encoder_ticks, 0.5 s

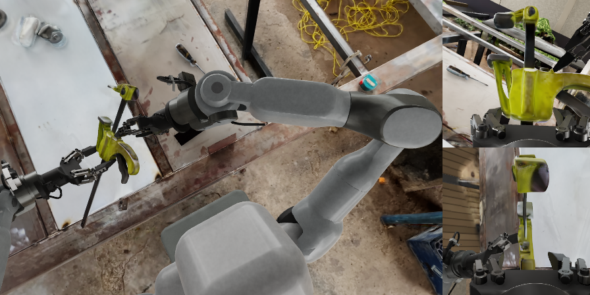R joints 94 48 -100 112 -147 -20 31, 425 57 363, 31 73 -61, -4 -63 -78, 67. L joints 86 32 -45 -101 -109 12 59, 436 139 289, 13 -94 -32, -88 -26 40, 79. Camera 87 -35 1103, 25 -14 -96, -48 -88 0
3120,2592,906,3322,376,1823,2396,67,3028,2416,1538,903,806,2184,2720,79

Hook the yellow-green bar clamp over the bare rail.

3084,2634,912,3320,361,1851,2354,60,3028,2416,1538,903,806,2184,2720,40
